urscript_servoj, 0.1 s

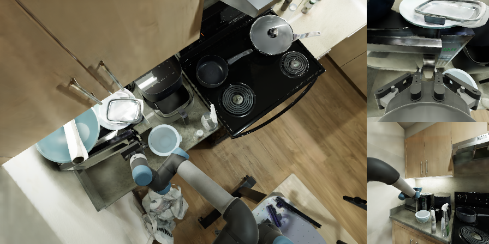R joints -171 -46 76 -156 -101 14, 835 224 228, 61 -10 -79, -15 -99 0, 29. Camera 592 99 1371, 14 -13 -98, -65 -76 0
servoj([-2.9801, -0.8064, 1.3218, -2.7281, -1.7644, 0.2526])
rq_move(169)

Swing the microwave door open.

servoj([-2.9573, -0.8491, 1.3953, -2.7494, -1.7955, 0.2943])
rq_move(254)
